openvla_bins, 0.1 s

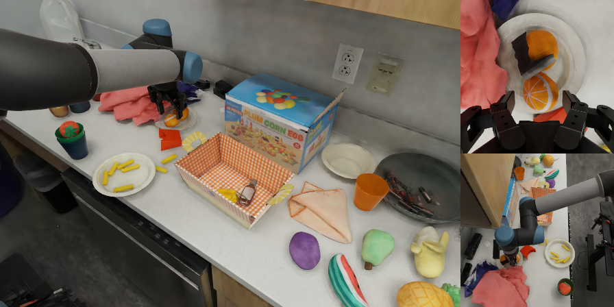R -205 -139 1053, 0 74 67, 90 29 -32, 63. Camera 672, 0 -74 -68

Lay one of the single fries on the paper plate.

128 125 125 129 128 128 81
